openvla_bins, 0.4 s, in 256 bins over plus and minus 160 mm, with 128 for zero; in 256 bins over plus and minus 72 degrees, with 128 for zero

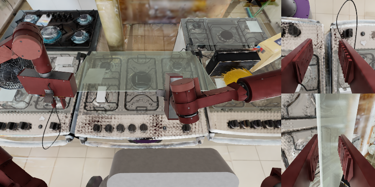R 119 -23 641, -1 -27 96, -1 -96 -27, 22. L -337 46 579, -14 70 70, -99 -9 -11, 31. Camera 756, 0 -46 -89

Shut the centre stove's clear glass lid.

129 177 170 125 128 129 89 128 128 128 128 128 128 87
